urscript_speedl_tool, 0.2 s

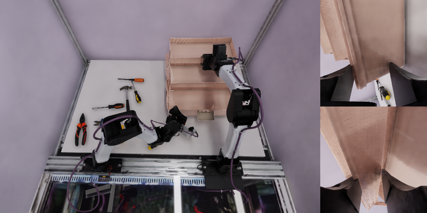R 242 736 762, 1 61 79, 1 79 -61, 34. L 76 866 491, 48 30 82, -14 95 -27, 63. Camera 944, -1 85 52, 100 1 0

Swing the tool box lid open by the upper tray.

speedl(in_tool([0.000, 0.000, 0.000, 0.00, 0.00, 0.00]), a=5) # right
rq_move(255) # right
speedl(in_tool([0.000, 0.000, 0.000, 0.00, 0.00, 0.00]), a=5) # left
rq_move(90) # left
